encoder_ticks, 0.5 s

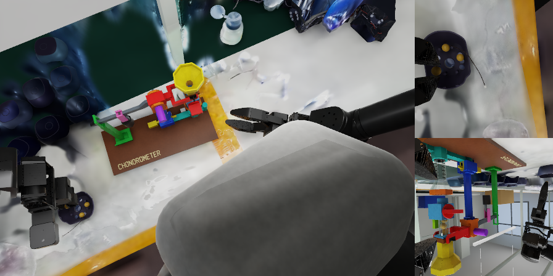R joints -62 -59 130 -104 37 11 -60, 323 -89 141, 50 86 8, -1 -8 100, 84. L joints -69 77 -94 -105 -41 -60 -70, 250 419 78, -17 27 -95, 14 96 24, 14. Camera 145 34 873, 19 -7 -98, -34 -94 0
1344,1381,3532,868,2470,2173,1368,84,1267,2925,981,859,1587,1369,1253,14

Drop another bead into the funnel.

1344,1381,3532,868,2470,2173,1368,84,1177,2867,1128,702,1716,1405,1214,0
